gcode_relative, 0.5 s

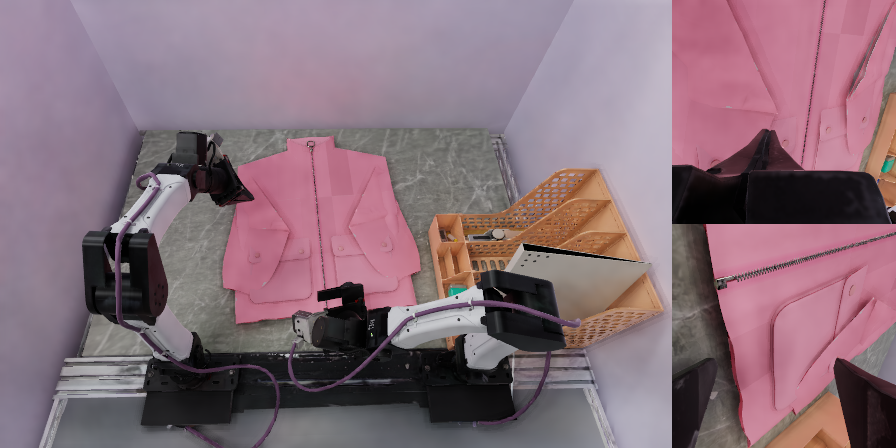R 143 -41 62, 65 29 -70, 71 8 70, 87. L 391 196 151, 51 -43 -74, 16 -80 58, 0. Camera -183 16 968, 51 -3 -86, -2 -100 2

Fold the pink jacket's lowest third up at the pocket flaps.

T1 G91 G1 X-0.6 Y-0.1 Z-9.6 A0.1 B0.0 C0.1 S86.8
T2 G91 G1 X-42.8 Y40.1 Z17.1 A12.5 B-3.3 C-3.7 S0.0
